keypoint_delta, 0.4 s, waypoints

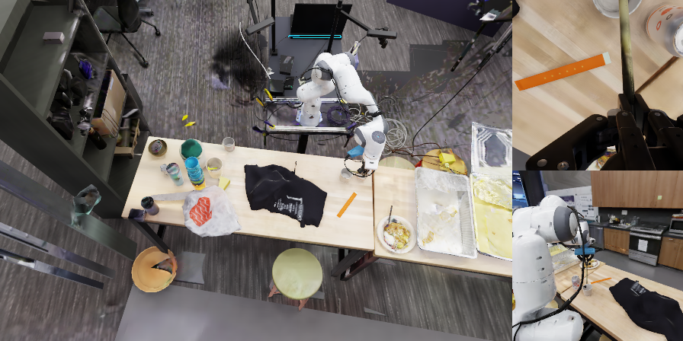R 626 1681 866, 7 99 -9, 84 -1 54, 11. Camera 1897, 0 88 47, 100 0 0

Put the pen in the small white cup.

R498499514512499499494499489
